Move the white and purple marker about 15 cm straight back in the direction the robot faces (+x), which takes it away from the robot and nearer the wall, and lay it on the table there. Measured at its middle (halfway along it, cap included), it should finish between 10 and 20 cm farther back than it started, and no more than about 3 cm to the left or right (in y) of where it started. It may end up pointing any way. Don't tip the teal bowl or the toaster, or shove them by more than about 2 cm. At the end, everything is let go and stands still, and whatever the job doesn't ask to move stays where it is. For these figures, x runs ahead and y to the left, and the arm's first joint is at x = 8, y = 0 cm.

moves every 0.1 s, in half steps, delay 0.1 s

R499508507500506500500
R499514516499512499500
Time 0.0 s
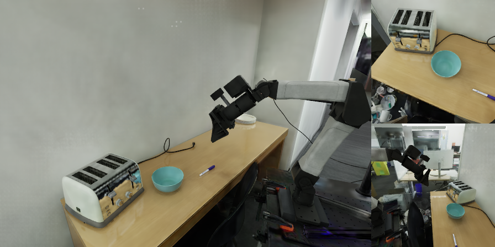C520 R527576417430567526536501593074

R496536537497532497500
R496558558497548494500
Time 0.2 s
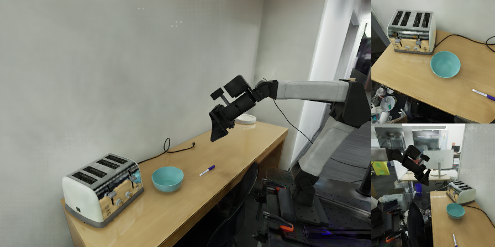C520 R526576418430566528538501593074

R495588580494566492495
R498612595491578489495
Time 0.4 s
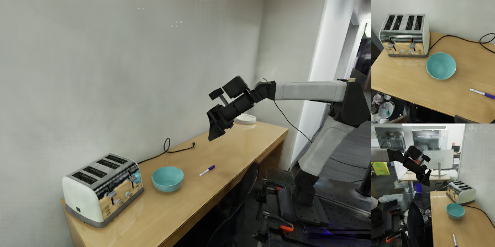C520 R525578421433565534547502588072

R501618603491588492495
R501612606494592495500
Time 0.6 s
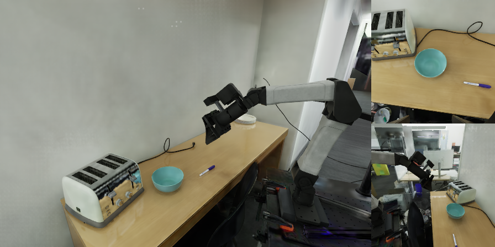C520 R524586428442569544562502578067

R501606606494594497500
R502604605494594500500
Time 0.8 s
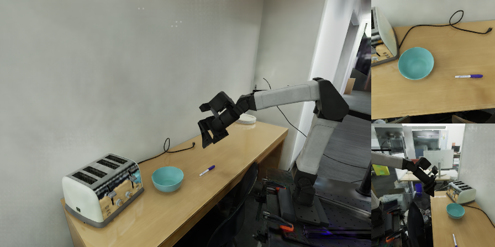C520 R524595435455571554577501563066

R501598603496594502495
R498588603500594506495
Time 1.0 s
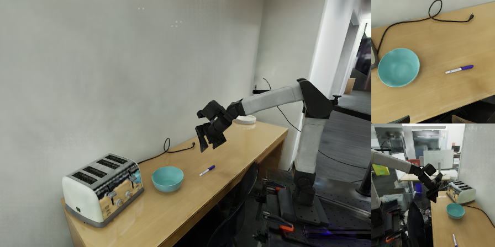C520 R524604442470574560589500545065

R496586599500594506495
R505594593499594504500
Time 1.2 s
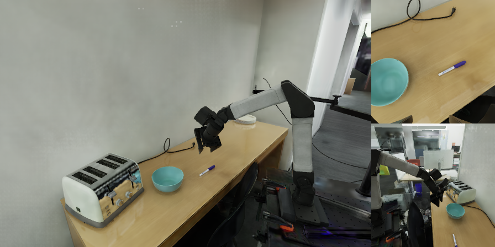C520 R522611450483573566597502524059

R516604587496594502500
R524612578494594500500
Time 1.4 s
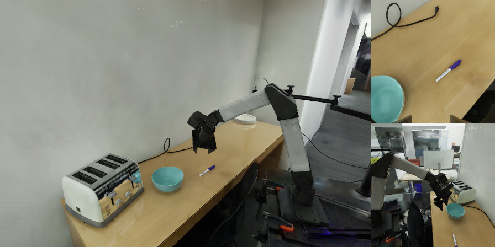C520 R519617457495573568600504502059

R530610568493590499500
R533608559493586496500
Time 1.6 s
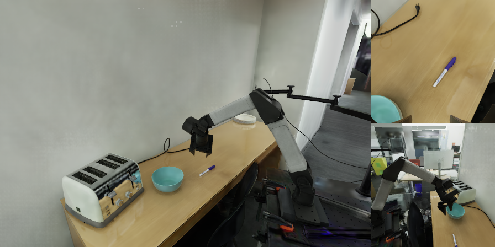C520 R518625465509574566598506480059

R535598548493576496500
R536590538493570493500
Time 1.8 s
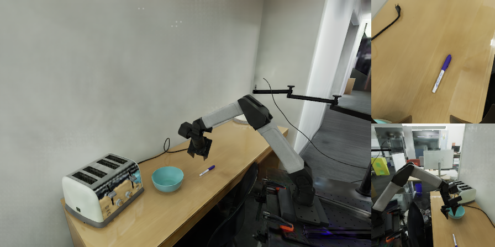C520 R518633470520575562592508460059

R541576524493558493500
R540566515492548490500
